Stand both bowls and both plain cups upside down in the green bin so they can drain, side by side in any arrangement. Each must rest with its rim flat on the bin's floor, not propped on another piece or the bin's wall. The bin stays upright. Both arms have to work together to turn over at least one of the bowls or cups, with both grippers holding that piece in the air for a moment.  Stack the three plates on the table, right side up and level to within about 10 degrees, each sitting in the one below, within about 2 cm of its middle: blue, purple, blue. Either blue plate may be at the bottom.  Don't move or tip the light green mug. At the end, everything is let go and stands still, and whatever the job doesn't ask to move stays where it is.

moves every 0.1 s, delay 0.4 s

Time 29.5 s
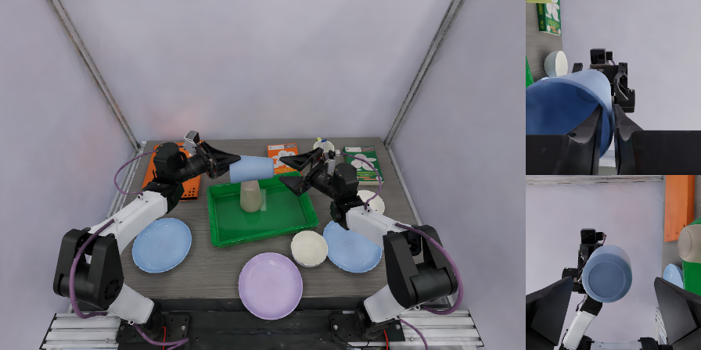C552 R510655383426502568500600497086 L480644383582506557507400500007

R472484492505491501500 L506499495
R484488497504495501500 L504498496
R493489502504498501500 L500498499
R496488503504499501460 L499498500
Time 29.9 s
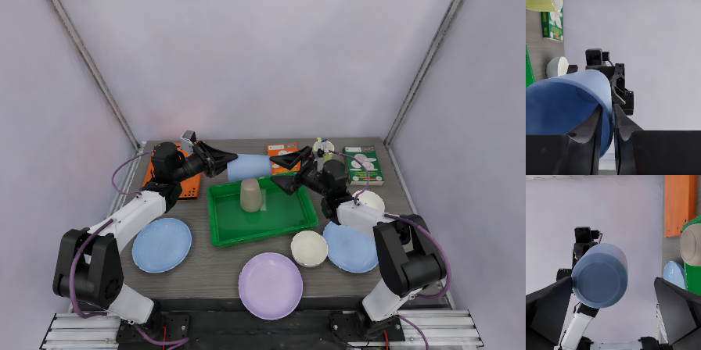C552 R502656385423503564500600496086 L478644385580507560508400501007

R497489503504499501460 L499498500
R497491503503499500460 L499497500
R497494502501499500460 L499496499
R497494502501499500460 L500496499
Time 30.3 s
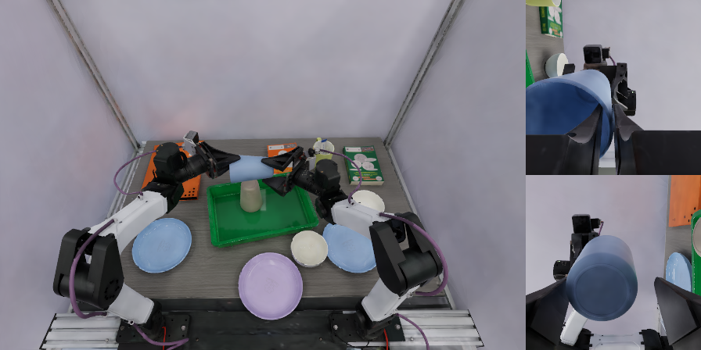C552 R498655382420501559500600497081 L479644384581507558508400501007

R498495501501499500460 L501497498
R498496501 L501498498
R499497500 L501499498
R499498500 L501499498501501500528
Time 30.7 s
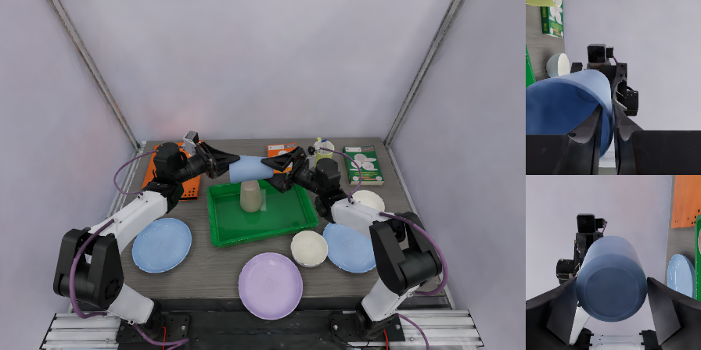C552 R497654383419500559500600499069 L479644384581507559508400501007

L501500498500501500528
L501500498500501500525
R500496499 L499504502
R500494499 L499505503498497501500
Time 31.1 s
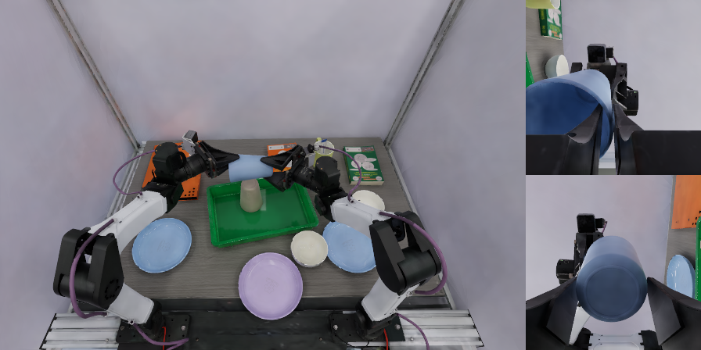C552 R497653383419500559500600500069 L479644384581506559508400500008

R500494499 L499505503498497501500
R500494499 L499505503498497501500
R502494499 L493505502498498501500
R503494499 L487505502498498501500
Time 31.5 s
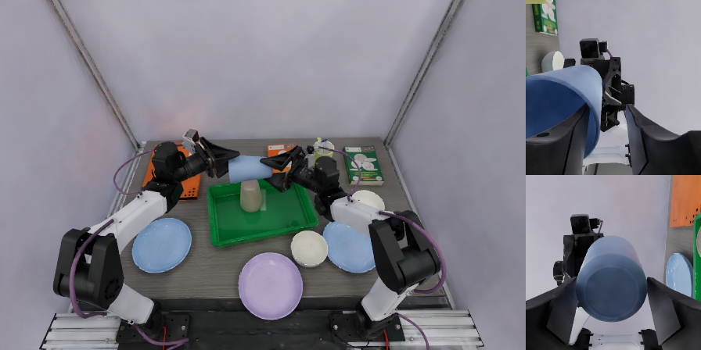C552 R497654383419502558501600498069 L479642383582504557506400498033

R507494499 L476505501
R510495499 L467505500
R511494499503500498490 L471506498498499503500
R512494500503500495490 L482507493498500504500
R513495501503500489490 L492512488498501508500
R514493502505500484490 L494514486498501510500
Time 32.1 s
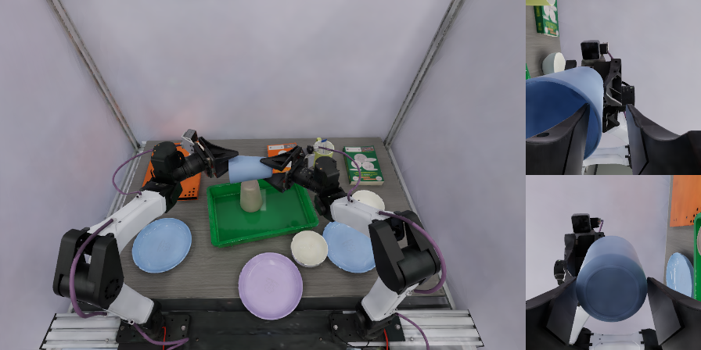C552 R497654383419502558500600498069 L477642384582504558506400499033

R515491504506499478490 L494519481497500513500
R517494506506499475490 L494522477497499515500
R519500508504499472490 L495525472497498516500
R520507508502498470490 L496530470496498517500
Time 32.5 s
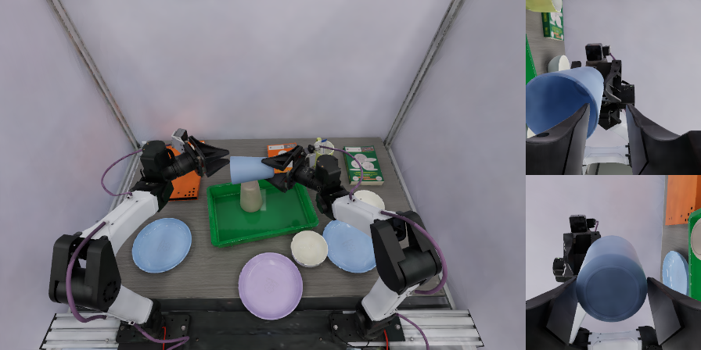C552 R498655384418505557505600497069 L471642384580507559509400499033

R523512508501498468490 L498537468495497517500
R525516511500499468490 L499542468493497518500
R528524514499500467490 L499545467493496518500
R531531515496501466490 L499544467493496518500
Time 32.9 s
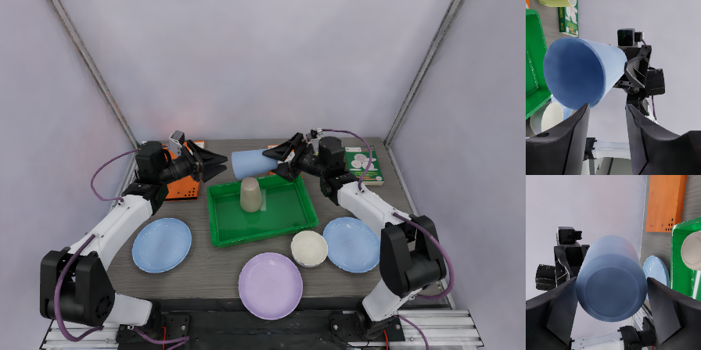C552 R501649388420517557524597505069 L470643378579515560520402499033

R534531515496500465490 L498544467494496517496
R536527513497500465490 L498544467494496517500
R537526511498500465490 L498545468494496516495
R538527508497500466490 L497545468494496516500
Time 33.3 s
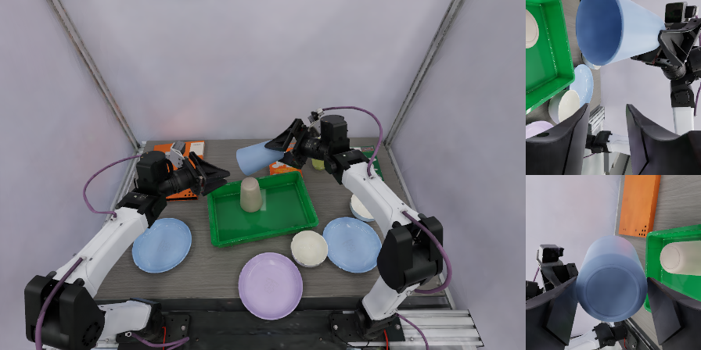C552 R505644392425532558547588512069 L472648368575526560533405501033

R536531506497499466490 L496546469495496515500
R535533504497499465490 L495546470495496515500
R530538500497499465490 L494547470495495514500
R524540496497499465490 L494546471495495513500
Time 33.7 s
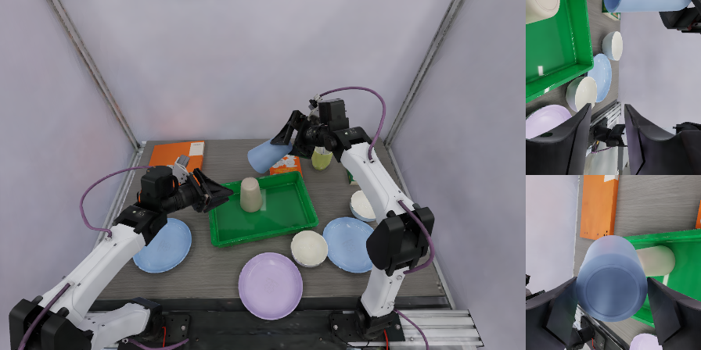C552 R511646398437550559569571513069 L474655357571536560544410503029

R514545492498499466490 L493546471495495513500
R506547490499498466490 L493546473495495512500
R500551489500499468490 L492546473495495511500
R499557489499500469490 L492547474495494511500
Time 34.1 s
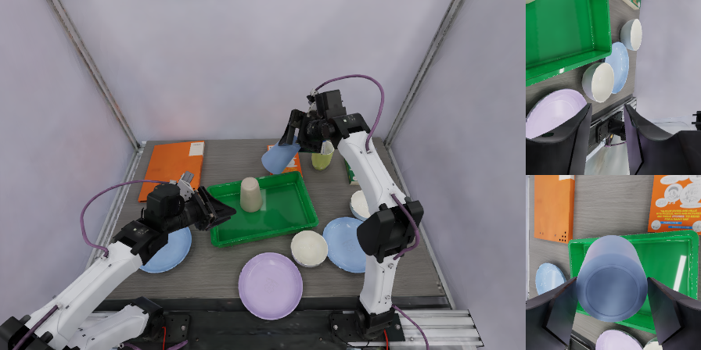C552 R518651402454565560586549514069 L475663346567544560552415504029

R501558492499501472490 L491546474495494511500
R503549498501502476490 L491545474495493510500
R509544505502502483490 L490546475495493510500
R515544509501503488490 L489547476495492510500
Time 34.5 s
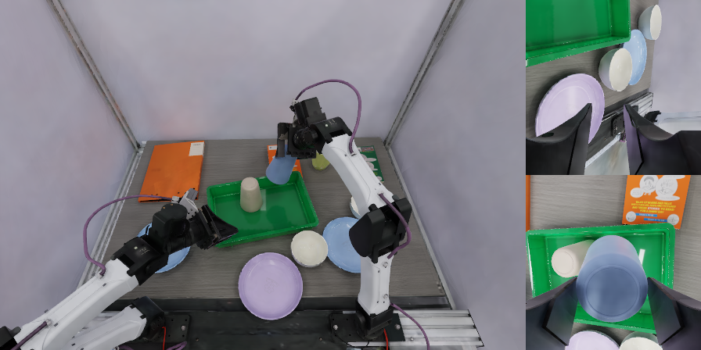C552 R515661398470575559595524518069 L476671336563549560559419504029

R519542510500502491490 L488547477496492511500
R517537510501502493490 L488546478496492511500
R517532510501502494490 L487545480497492510500
R517529509500502495490 L486543483497491510500
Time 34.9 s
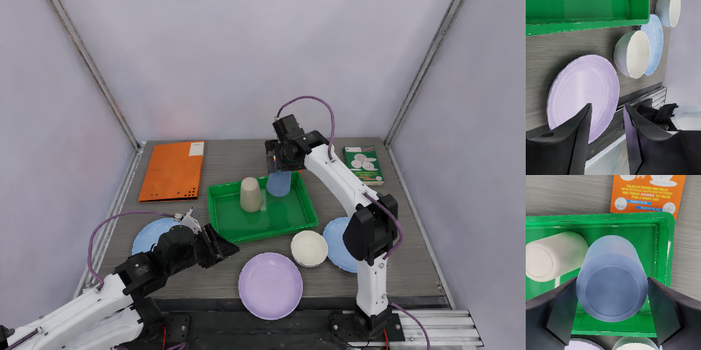C552 R512673396483579559598507519069 L476680326561554559563423505029

R517525507500501495490 L486538489498491509500
R516523505499501495490 L486534493498491509500
R516523503498501494490 L486531496499492508500
R515521501498501495490 L486530497499493508500
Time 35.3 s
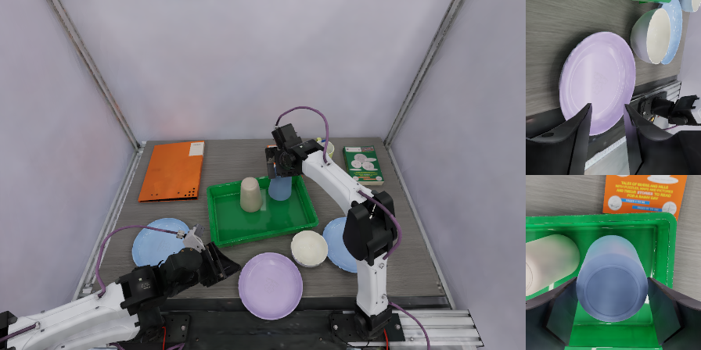C552 R513681397485579560598505519069 L477688316558558557567426506029

R515521500498501495490 L486529497499494508500
R515521499497501494490 L487526499499494508500
R515520499497501494490 L487525499499494508500
R515518500497501495490 L487527499500495509500
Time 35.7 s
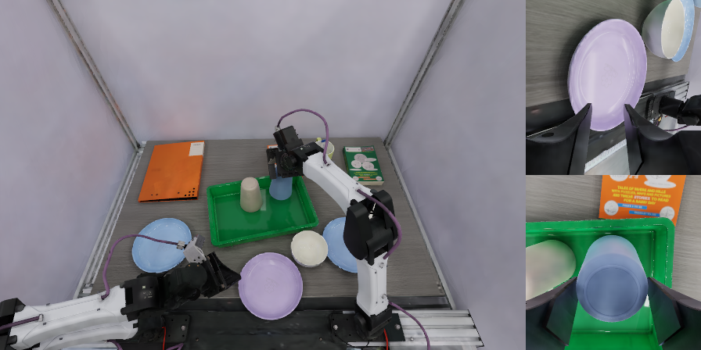C552 R514684399485578561598505518068 L477693312556559558568428509029

R515519500497501495490 L487528499500495509500
R515520499497501495490 L486528499500495509500
R515520498497501494490 L487525502500495508500
R514520497497501494490 L487521503500496507500
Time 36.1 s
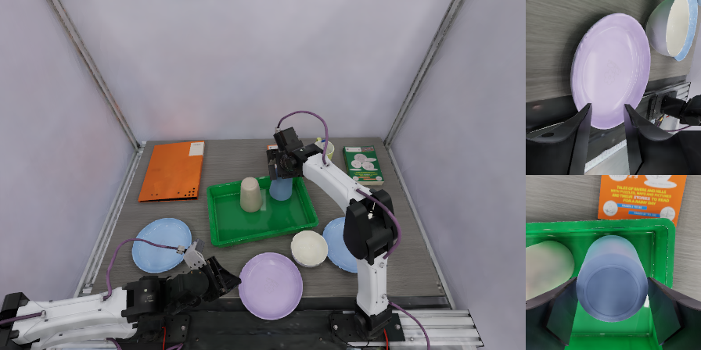C552 R514685400485578561598505518068 L477695310555559559568427510029

R514518497497501494490 L487520505501496508500
R514518497497501495490 L488518504501496507500
R514518497496501494490 L488519504501497508500
R513515497497501495490 L488518504501496507500
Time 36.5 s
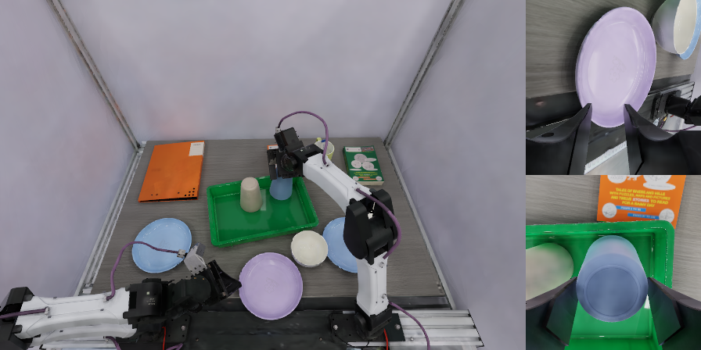C552 R514686400485577562598505518068 L477697308554561559569428511029

R510509499498501496490 L489517503500497507500
R507505498 L492511502500498505500
R503501499 L495505502
L497502501
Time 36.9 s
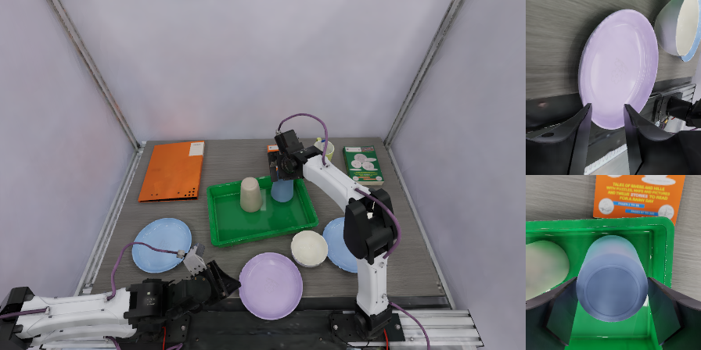C552 R516688400486578561598503518068 L476698309552561559570429512029

hold
hold
hold
hold
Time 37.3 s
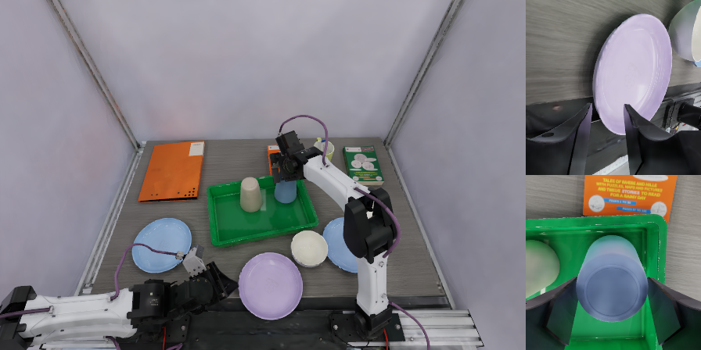C552 R518690400489579560598500518068 L474702309548563560573433513029

hold
hold
hold
hold
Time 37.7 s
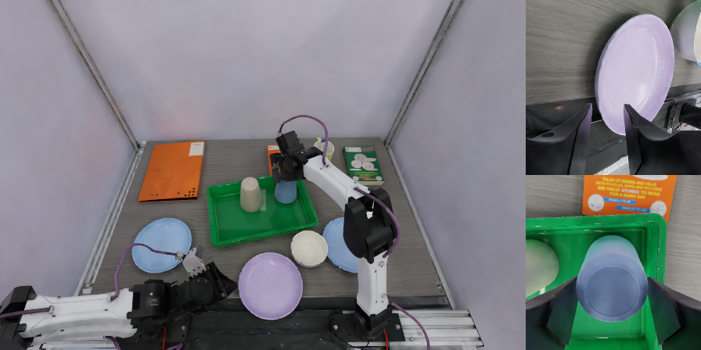C552 R518690400489580560598500518068 L474702309548564560573433513029

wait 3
R499500501 L504508500499500505500
R499502501 L508516501498500510500
R499504501 L512523502497500515500
R499505501 L519519503497500515500
R499507501 L525506505498500508500
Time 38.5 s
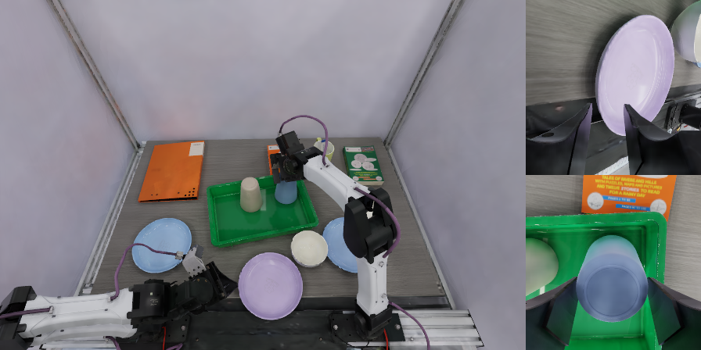C552 R518690399489580559598500518068 L473702310547564561573433513029

R499508501 L528499505499500504500
R499508501 L523493504
R499507502 L518491503501500497500
R498505502 L513490502501500495500
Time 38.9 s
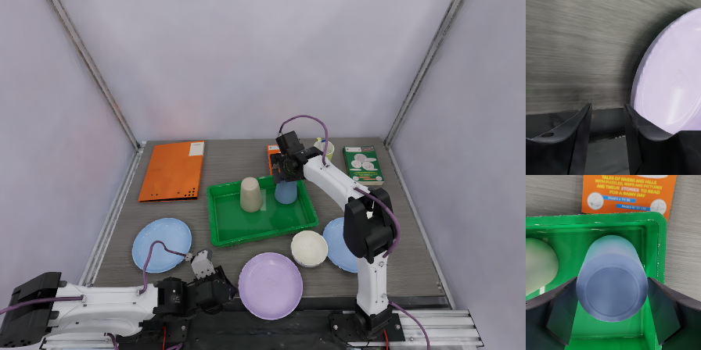C552 R518690399489580559598500518068 L472714309530577557587454516029

R498504502 L512490501501500495500
R498504502 L512490501501500495500
R498504502 L512490502501500495500
R499504502 L512490501501500495500
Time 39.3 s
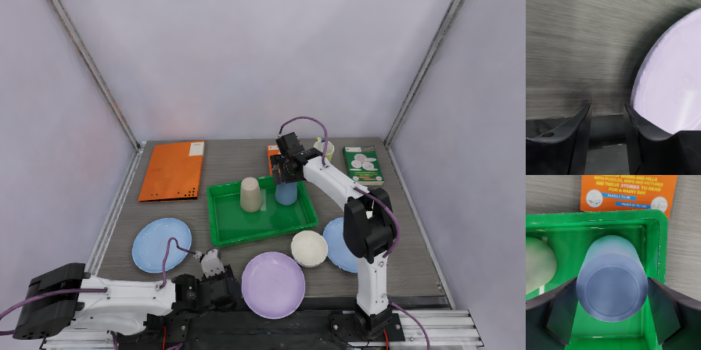C552 R518692399490580559598500518068 L475716310526579556590459517029

R499502502 L511491501501500496500
R499500501500500501519 L508493501501500497471
R499500500500500500519 L504496501500500498471
R500500499500500500518 L501499500500500500482
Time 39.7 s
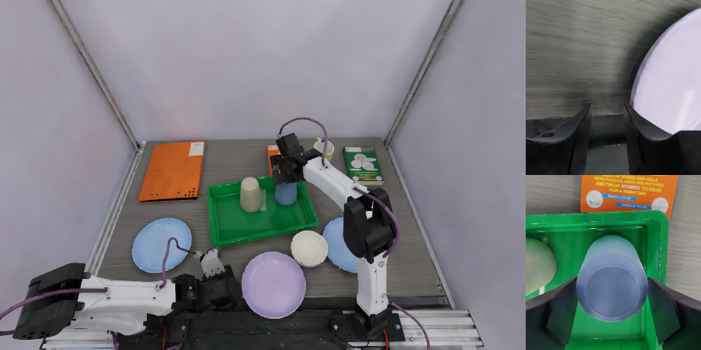C552 R518692399490580559598500518068 L476715310526579556589458517029

L498502500
L497502499
L497502500
L497502499
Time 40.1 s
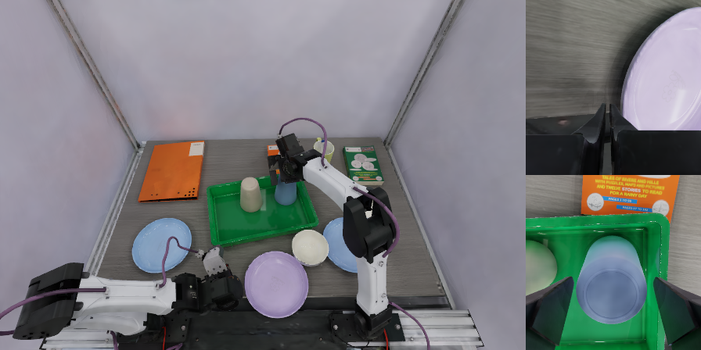C552 R518693400489579560598500518085 L479713311529577557588455516000

R500496499 L497500499
R500490499 L496497498
R500480499 L495493497
R500470499 L494488496
R499470501 L493482495
R499477501 L491479495
R501484498 L488478495
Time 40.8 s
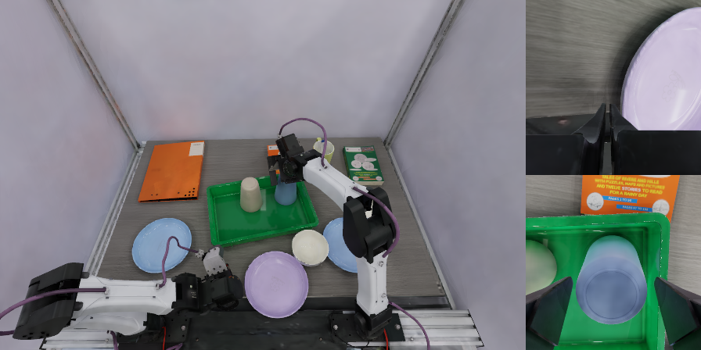C552 R518693399489580559598500518086 L479713311529577556588455517000

R501483498 L486479495
R500472499 L479470497500499503500
R499463499 L473461499500498503500
R499455495502500501495 L462453510501496504500
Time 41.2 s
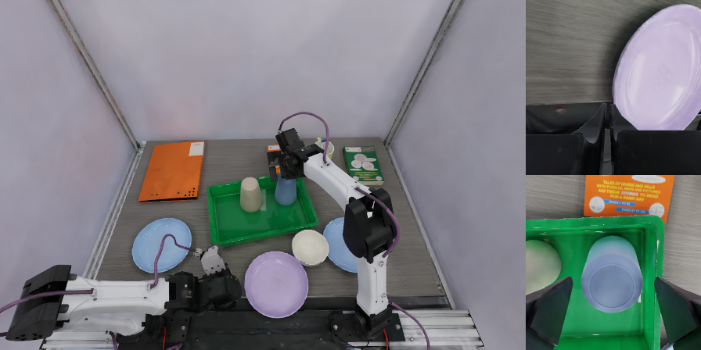C552 R518688400489580559598500518086 L479707309531577556587453516000

R500454490501500501495 L453453519500495505500
R501458483500500500488 L448467527500494508500
R502462479500500500492 L449481525498497509500
R503463476501500501494 L457491519497500510500
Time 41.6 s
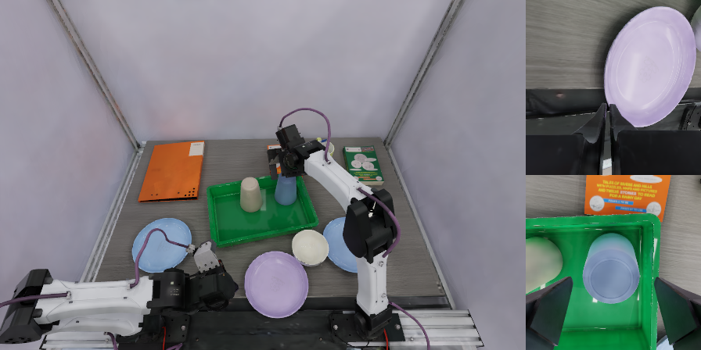C552 R518683400489580559598500518086 L476695308533576556585451516000

R502461472502500501492 L461495517496501508500
R500458469504500502492 L465494516497501506500
R500461469504500502494 L469494515497502504500
R502471466503501501492 L468496513498501502500
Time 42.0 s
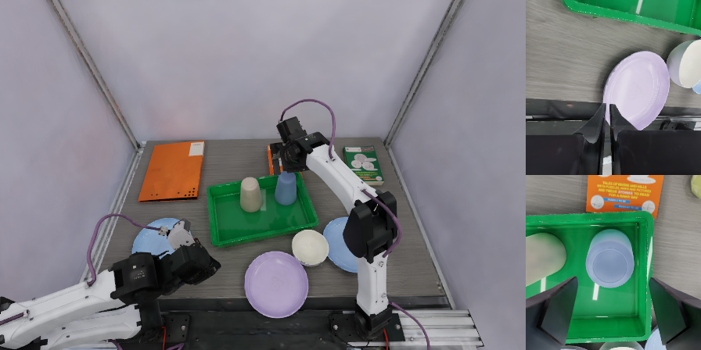C552 R519677397490581558598499517074 L463681319525574563582449526000

R503480465502501501492 L467498513498501501500
R504486466501502500494 L469500511498501501500
R503487466502502501492 L469503508499501500500
R502487467503502501492 L470506506499501500500
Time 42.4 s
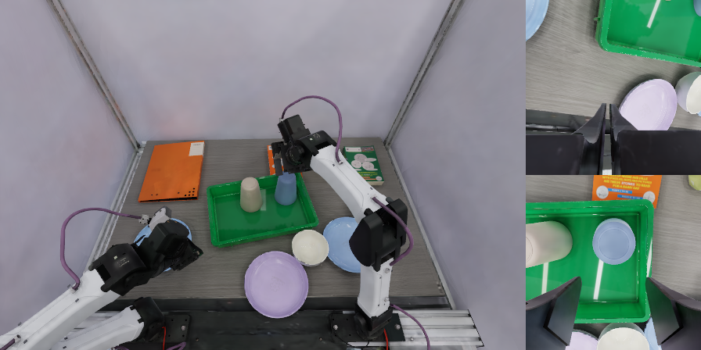C552 R519669391488580559598501519066 L450679327516576563581454535000

R502488469503501501494 L472507504500501500500
R500488471505501502491 L470512502500502500500
R499489472505502502492 L470517500499502500500
R500491474505502502494 L472518500499503499500
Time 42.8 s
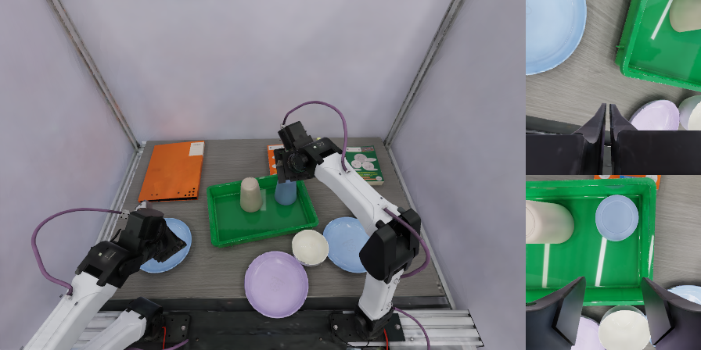C552 R519668381489581558598500519056 L437678332509577563578455544000

R499492474505502502492 L473519500501504499500
R499494475506502503492 L473519501502505499500
R499496476505502502494 L476519501502505499500
R498498475505502503500 L475519502503505499500
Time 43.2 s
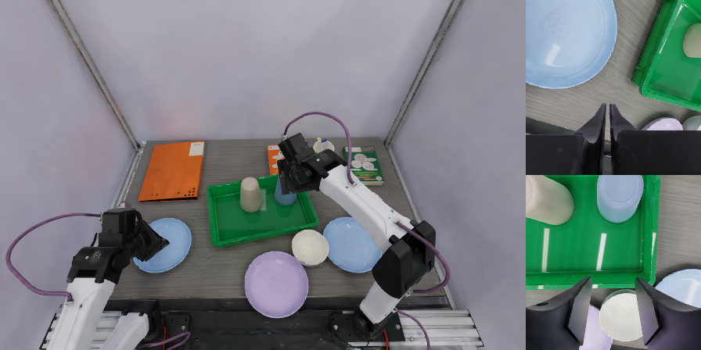C552 R520669372489581558598500519045 L423680333501578563573457553000

R497499474506502503500 L474519503503506499500
R498499479505503503500 L480518503503506499500
R497502478506503503500 L480518503503507499500
R496504479506503503500 L480518504505507499500
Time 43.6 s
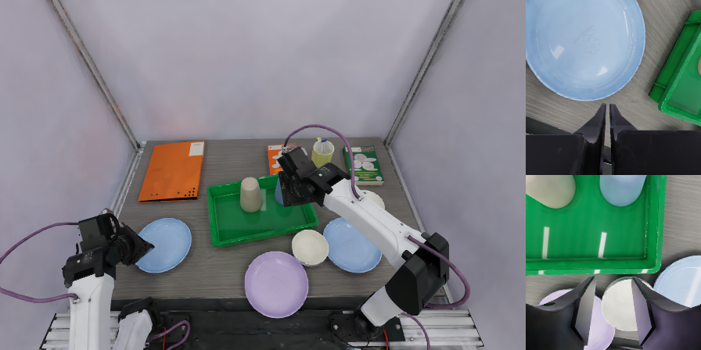C552 R520670363488580559598500520038 L412684332496579562569457559000

R496513474506503503500 L477519503505506500500
R495515473506502503500 L477520503505505500500
R495516476507503504500 L482518504505507500500
R496517479507503504500 L484516505506506500500
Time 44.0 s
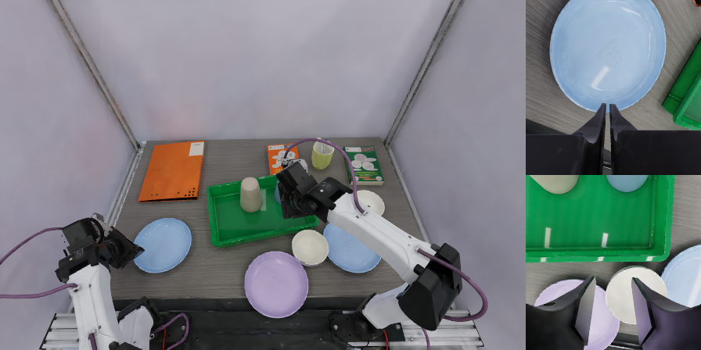C552 R519675354488579560598500520038 L402690331496580560566458561000

R497517483507504504500 L488516505505506500500
R498516486507504504500 L492515505505506500500
R498510491507504504500 L496513504505506500500
R498507495507504505500 L500511504505505499500
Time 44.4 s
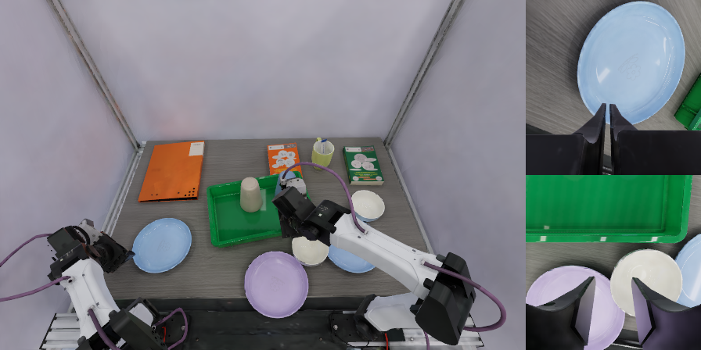C552 R518682345487579560598500521038 L394695331494580559565458563000

R498504498506503505500 L503510504505505499500
R499504499506503504500 L505509504505505498500
R499502499505502503500 L505509503505504498500
R498500500505502502500 L506508503504504498500
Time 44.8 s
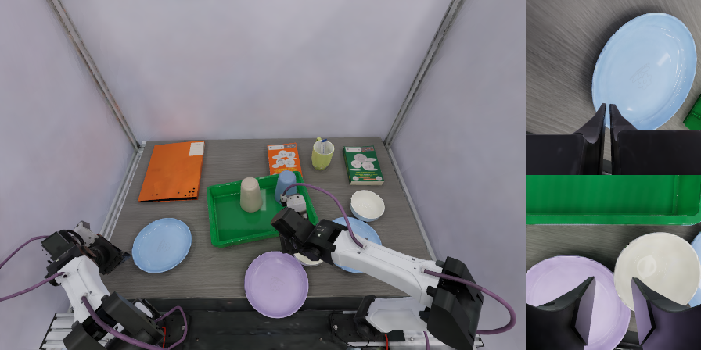C552 R518691339487577562598500521038 L389699331494580560566458563000

R499499501504502502500 L506508503504504498500
R499500501504502502500 L507507503504504498500
R500502501504502502500 L507508502504504497500
R500502501504502502500 L507508502504504497500
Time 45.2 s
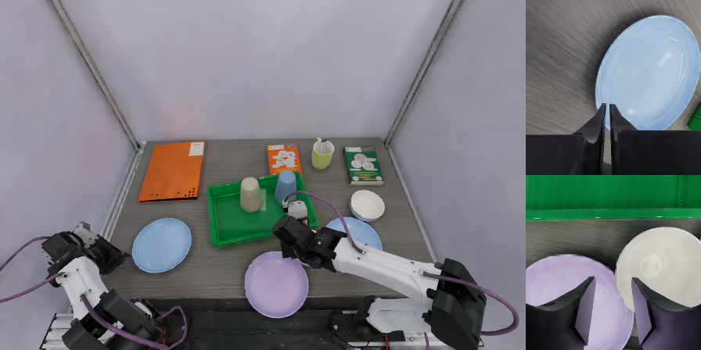C552 R518694338486576564598501520038 L389700331494579560567458562000

R500499501504501502500 L507507502503504497500
R499495502504501502500 L507506502503504497500
R499493502504501502500 L508505502504504498500
R499492502503501501500 L508505502504504498500
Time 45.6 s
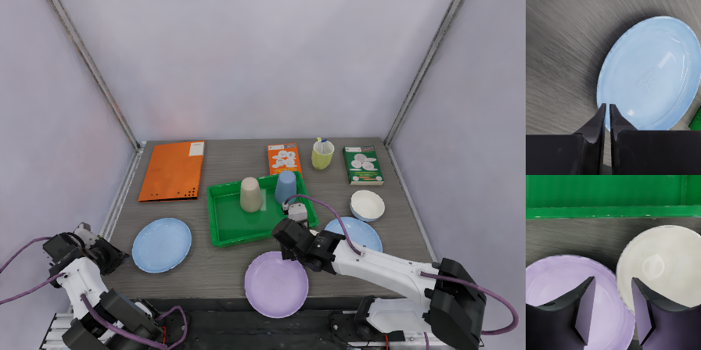C552 R518697337486575564598502519038 L388701331494579561567458562000

R500493501503501501500 L508504502504504498500
R500493501503501501500 L506502502503503498500
R500494501 L503499503503502499500
R500495501 L501499502
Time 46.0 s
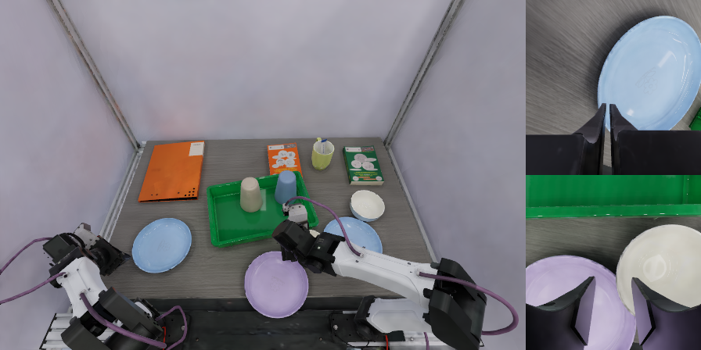C552 R518698337485575565598502519038 L389702331494579561567458561000

R500498501
hold
hold
hold
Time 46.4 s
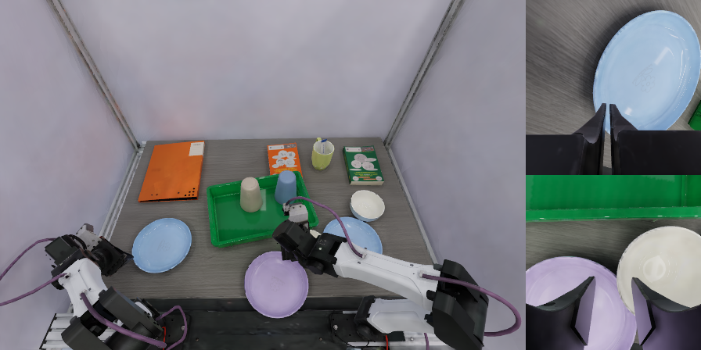C552 R518696338485573566598503519038 L390703332497578563568455558000

L508497501500502500500
L516494503500504500500
L530490505501508499514
L541488506500510498506
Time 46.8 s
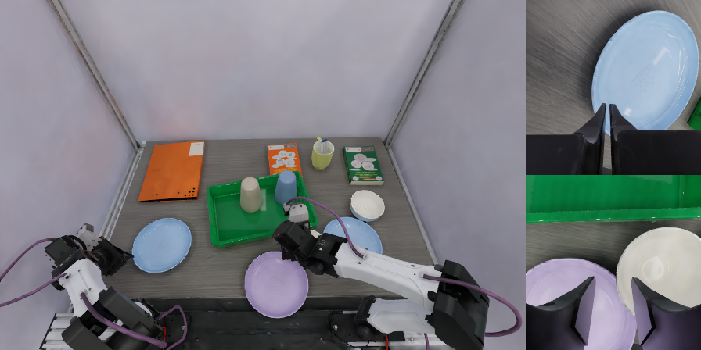C552 R518696338485573567598503518038 L390703332498577564568454558000

L536491503499507496500
L538493501498506495500
L538494499497506495505
L541493500497506496506
L544492499497508496509
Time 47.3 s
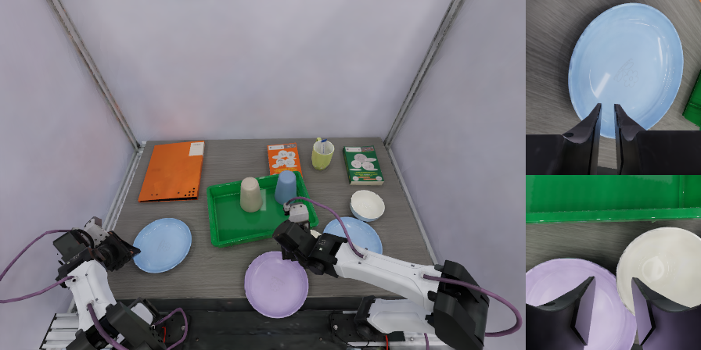C552 R518696338485573567598503518038 L398698335502574567575454547006

L542493499496506497507
L538495498496505497505
L537495498497505498506
L536494499498505498506
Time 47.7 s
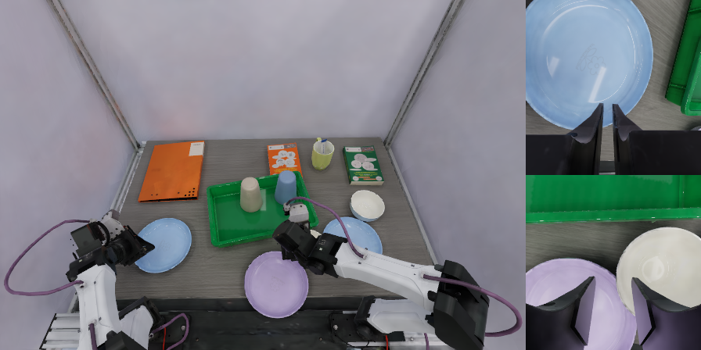C552 R518696338485573567598503518038 L410695337513572569580452536006

L533495500498504499500
L535496500499505499506
L535496501501505500506
L532495502502504500505
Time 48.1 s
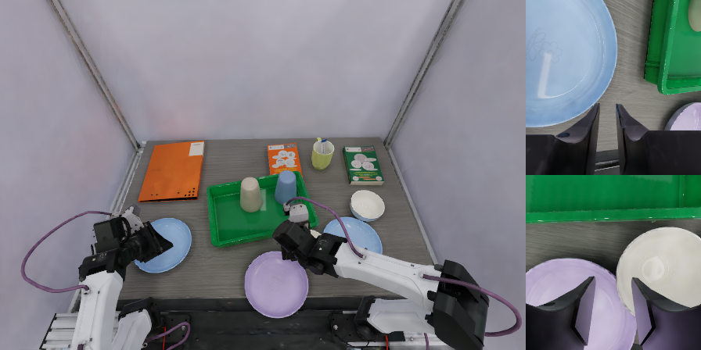C552 R518696338485573567598503518038 L425692337524571566583450524015

L533498502503504500500
L534502501503504500500
L532503501503503500500
L534505500503504500500
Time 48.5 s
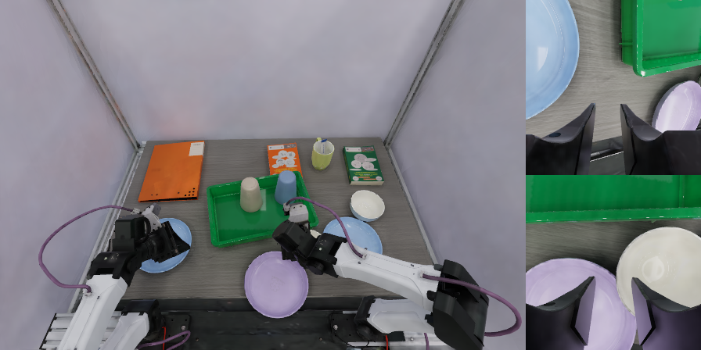C552 R518696338486573567598503518038 L438691334535571561585448512022

L535505501504504499500
L533506502504504499500
L536508500504505499500
L537507502505505499500
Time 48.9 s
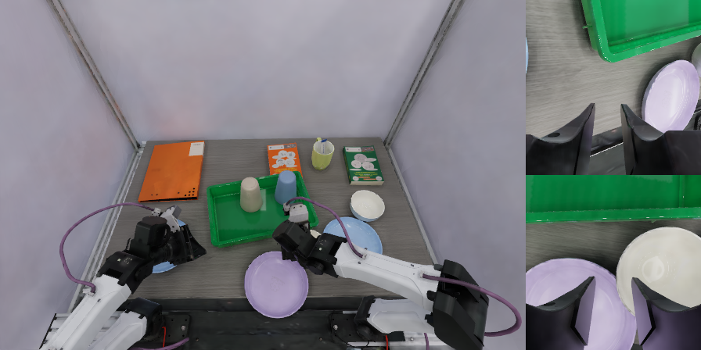C552 R518696338486573567598503518038 L451692331544570557585447499023

L536507502506505498500
L534506503506504498500
L528504506507502497500
L523502507506501497500
